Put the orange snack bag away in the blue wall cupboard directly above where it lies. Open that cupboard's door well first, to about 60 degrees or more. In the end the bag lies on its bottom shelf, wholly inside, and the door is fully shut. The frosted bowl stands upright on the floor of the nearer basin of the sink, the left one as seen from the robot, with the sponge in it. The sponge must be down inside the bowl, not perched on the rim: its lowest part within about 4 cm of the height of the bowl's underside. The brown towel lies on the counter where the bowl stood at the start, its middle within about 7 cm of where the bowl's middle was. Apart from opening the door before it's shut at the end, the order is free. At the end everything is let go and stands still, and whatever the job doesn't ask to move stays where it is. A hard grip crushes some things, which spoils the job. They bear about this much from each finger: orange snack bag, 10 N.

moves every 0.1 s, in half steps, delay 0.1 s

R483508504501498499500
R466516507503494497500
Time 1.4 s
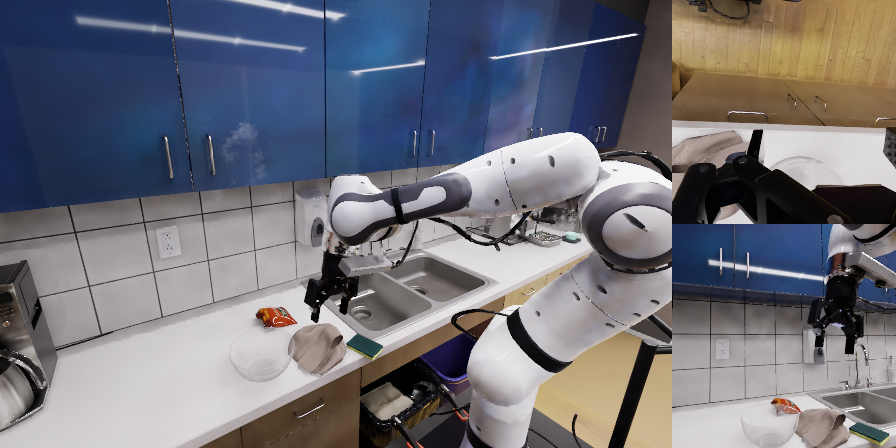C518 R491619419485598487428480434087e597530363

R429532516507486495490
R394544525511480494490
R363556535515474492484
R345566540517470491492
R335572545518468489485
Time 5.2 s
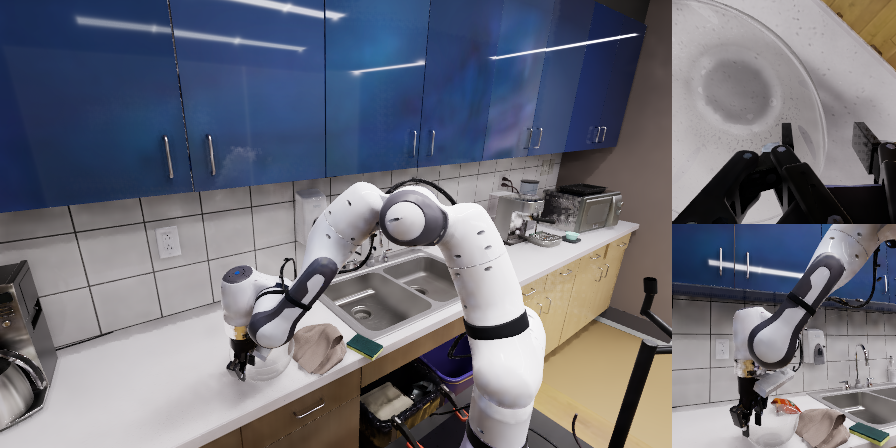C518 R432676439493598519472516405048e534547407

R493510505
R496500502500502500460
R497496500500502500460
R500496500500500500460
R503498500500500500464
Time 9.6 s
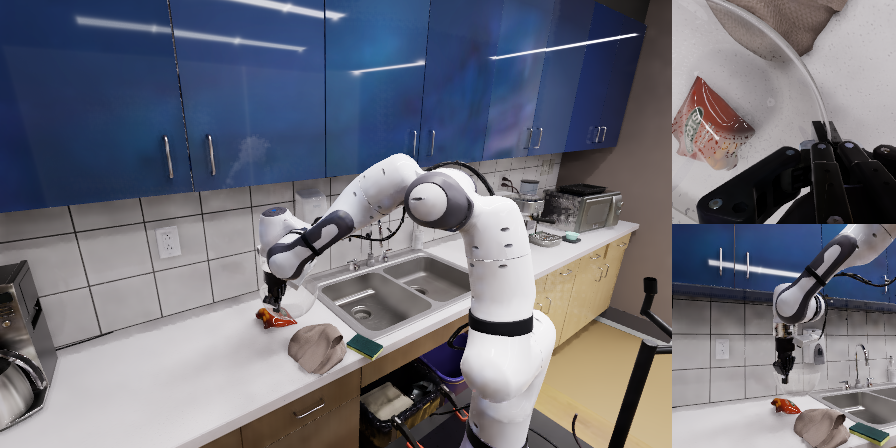C518 R453647480494598518472516405004e551538409

R625516600
R624524599
R623532596
R623538593
R620544591
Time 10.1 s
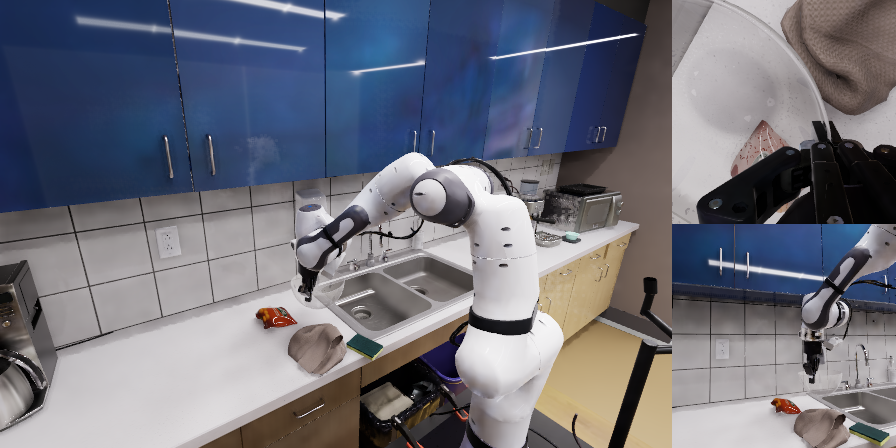C518 R477651500495598517472515405004e557537413

R619550589
R615560588
R613568590
R610576590
R610580590
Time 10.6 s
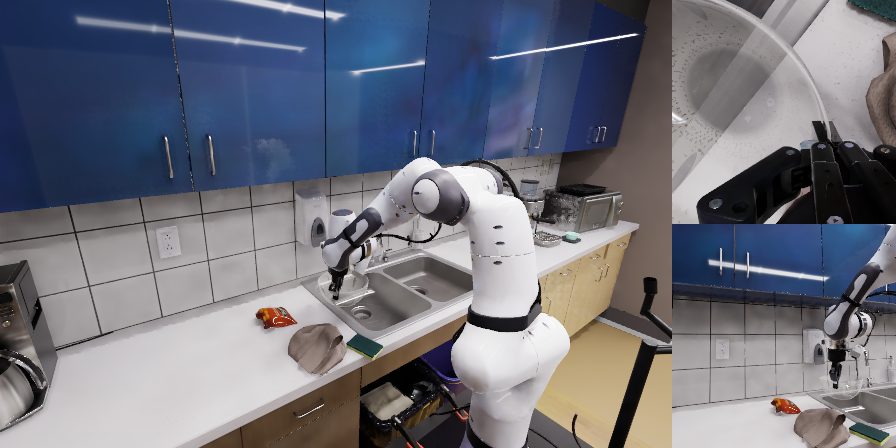C518 R500661517494598517472515405004e561539421

R607584587
R607586587
R603588589
R601590592506502503497
R601596592506502503497
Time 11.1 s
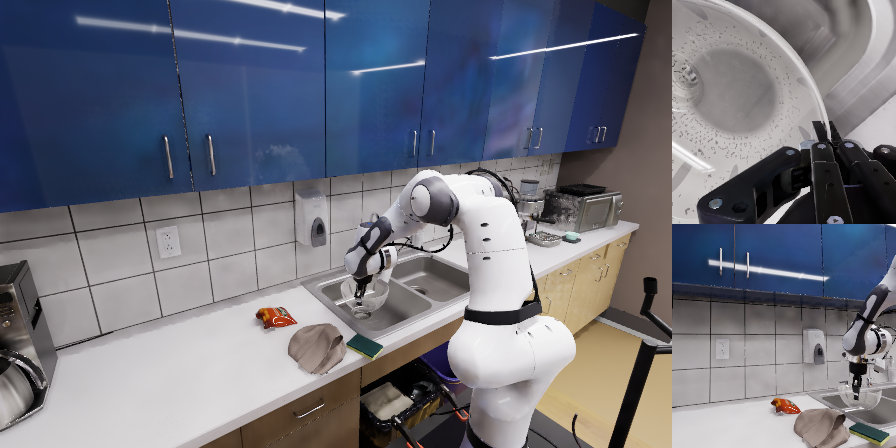C518 R522676531494598517472514405004e565546432

R599600593506500503497
R586604584506500503497
R574606576507500501497
R542602555507500501497
R516596539507500501497
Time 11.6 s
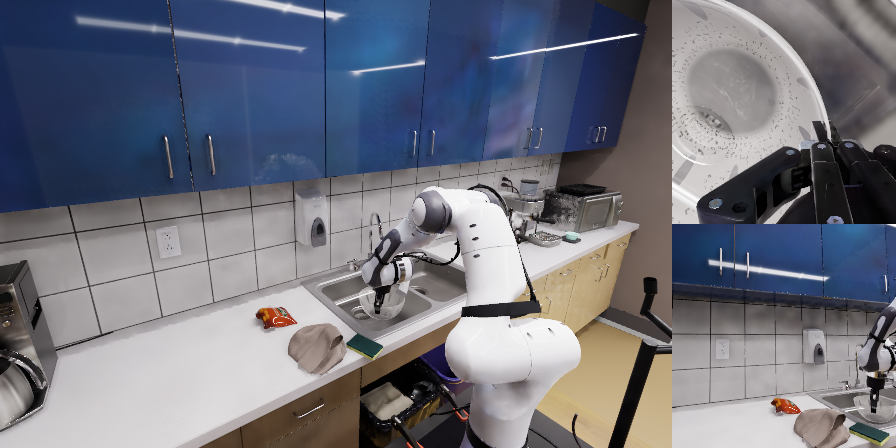C518 R540694543493598516471514405004e570557444

R500580527507498501497
R494564522507498501497
R495548520508500500497
R497540519508500500497
R498526517507500498497
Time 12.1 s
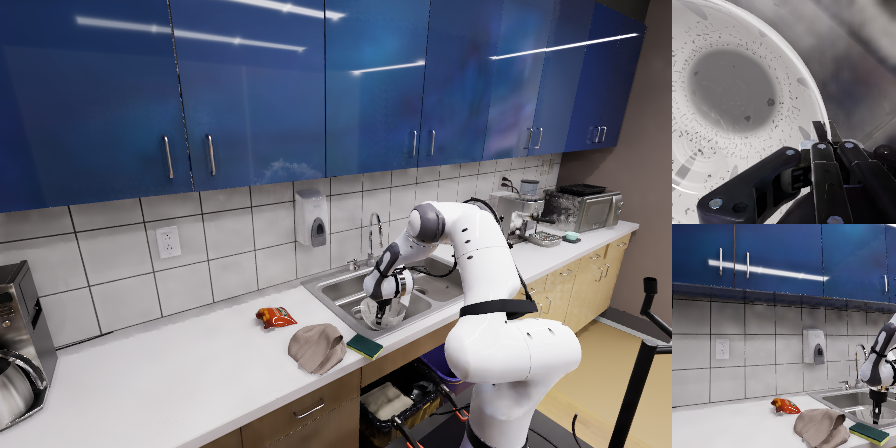C518 R540707544492598516471513405004e570565451

R501516517507500498497
R501508517507500498530
R502506513507500498530
R503506511507500498529
R502508510507500498519
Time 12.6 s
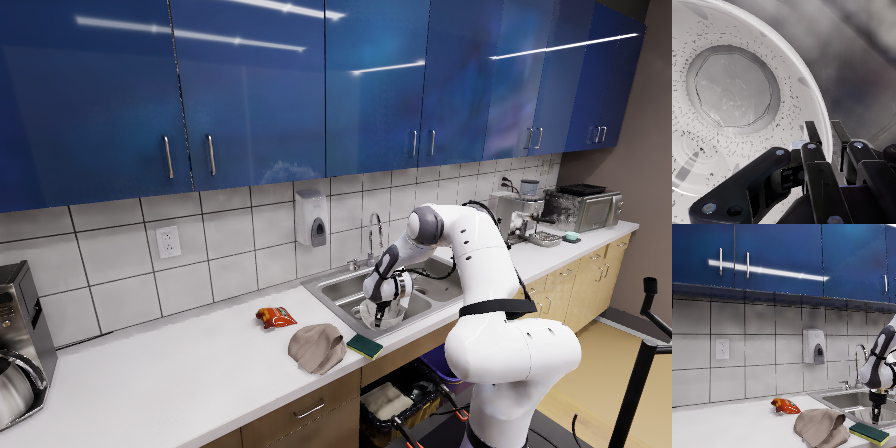C518 R540708545492598517471514405024e569567452

R502508507504500498510
R502508504
R501504501
hold
hold
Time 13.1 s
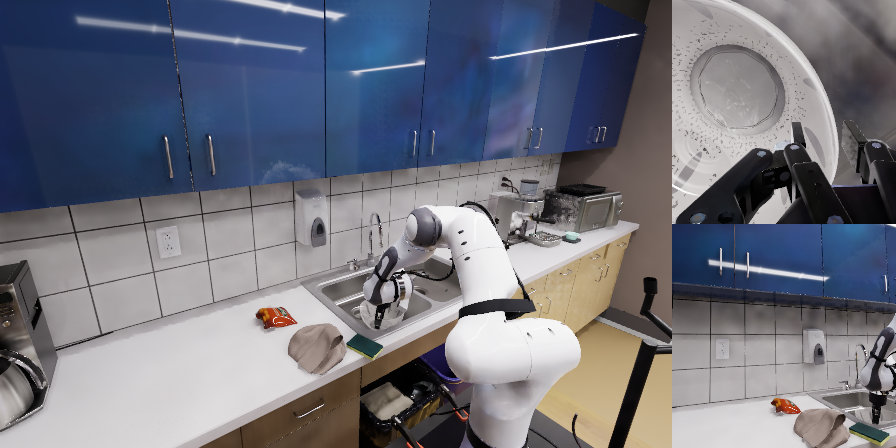C518 R540709546493598519471516406034e569567451

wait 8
R501482496
R502464491
R503424476
R504386460499502499500
R499364421494508500511
R490354386492512500511
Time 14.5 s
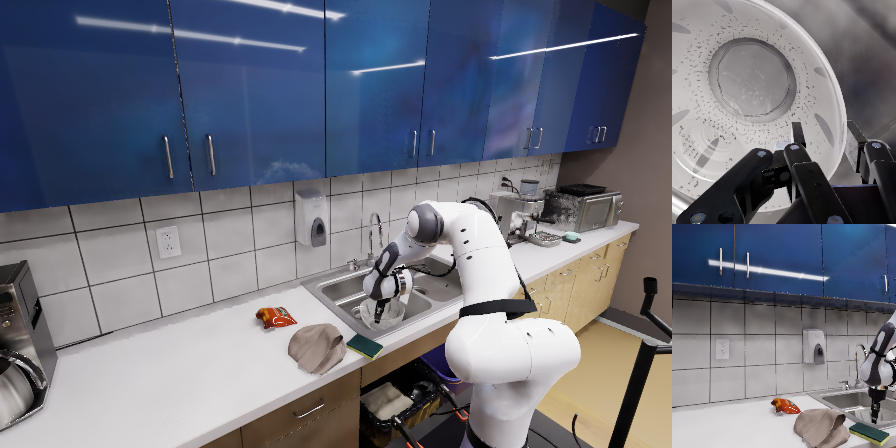C518 R540698547493597522470518407036e569561447

R482360354487514502519
R477372333486516503510
R475388320485518505520
R474400314486518506511
R473416310486518506522
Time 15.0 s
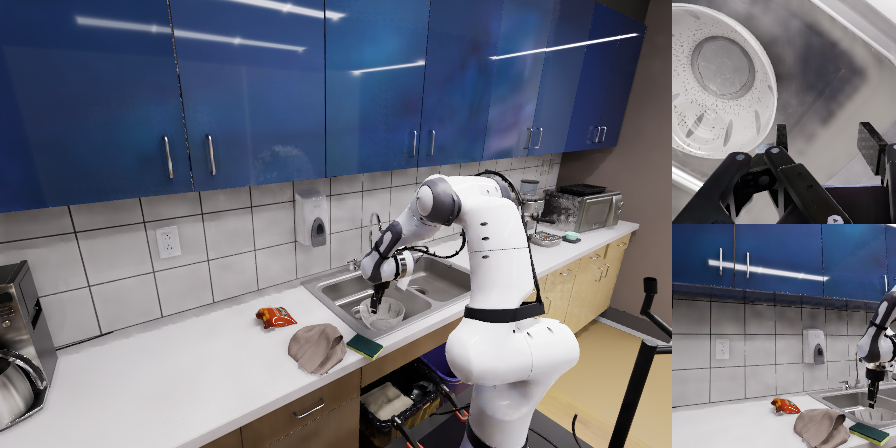C518 R533675523492598517459512410065e569541426

R471426309488518508513
R470442316488518508521
R472456326488518508512
R479474348489516509510
R484486369489516509500
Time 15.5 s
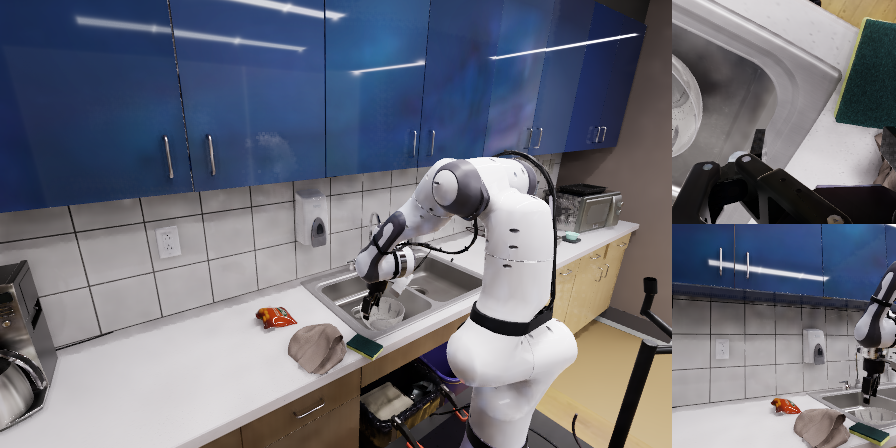C518 R525668498489599512450505414087e570532409

R494500403490514508500
R498508428492512506500
R504506455494508503500
R503502470497506503500
R502498480
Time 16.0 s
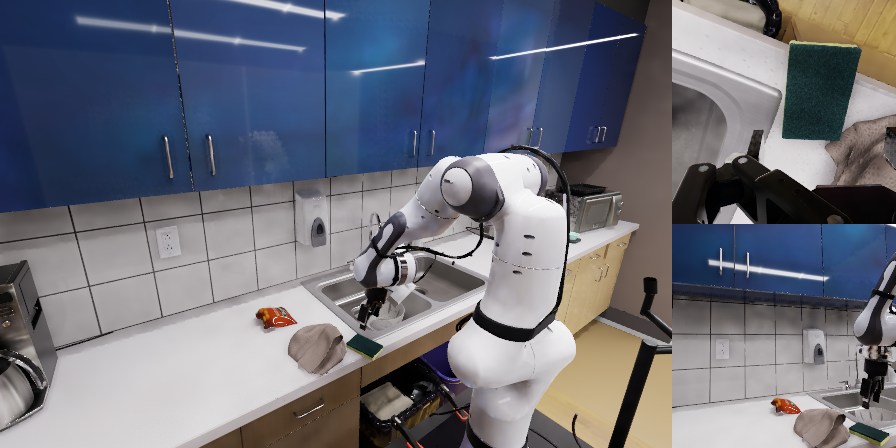C518 R524669488487599508444499417087e571530402

R502496483
R502496483
R502496483
R502494486
R504494490
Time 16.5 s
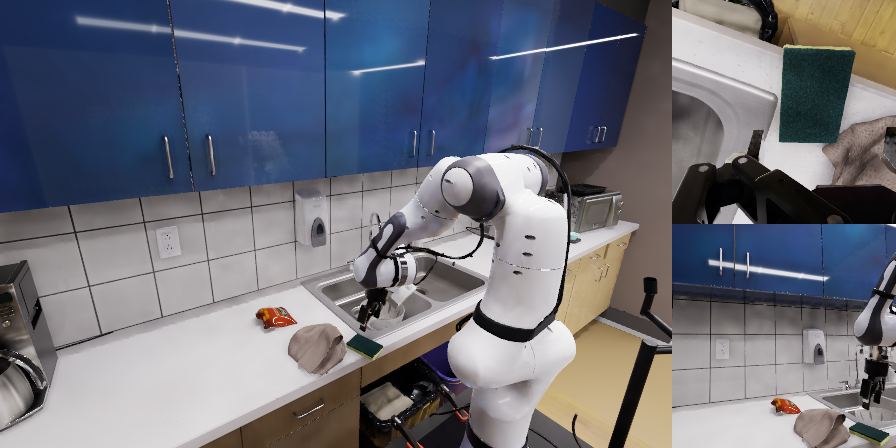C518 R524669486486599508443498418087e571529401

R504496496
hold
hold
hold
R500502503
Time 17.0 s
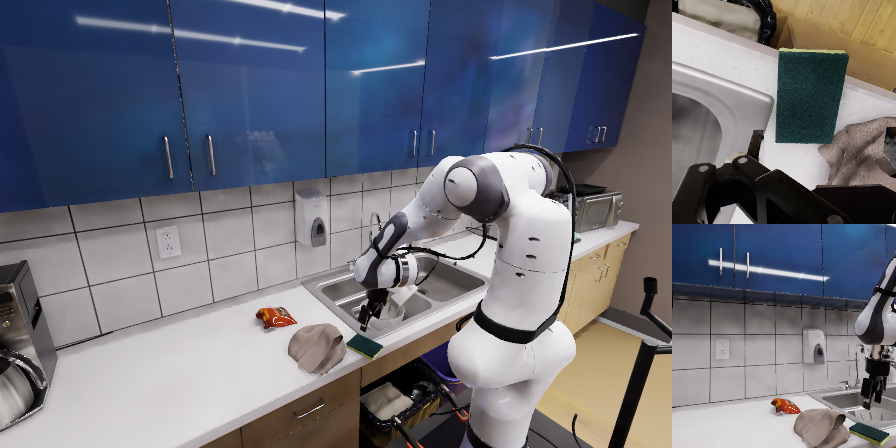C518 R524668485486599509443499418087e571529399

hold
hold
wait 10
R497518503499502501500
R497536503500504503500
R494564503500508503500
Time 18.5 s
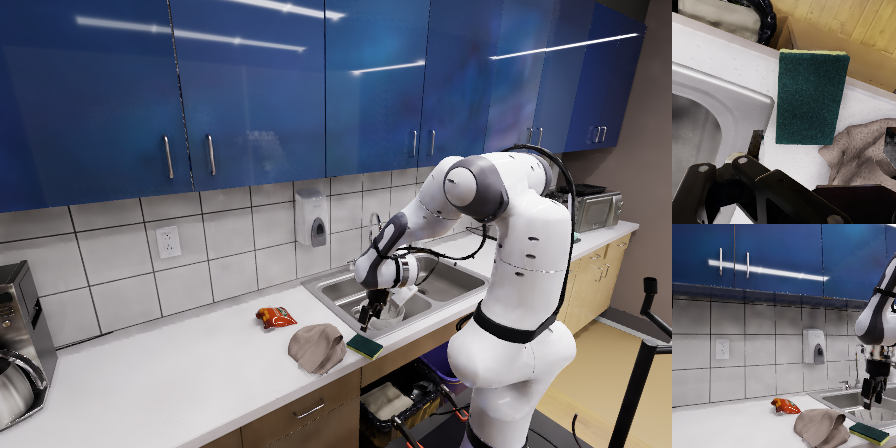C518 R524669485485599509443498418087e570530402

R494586500501508501500
R493596499501506501500
R493600499
R490586499
R490574502
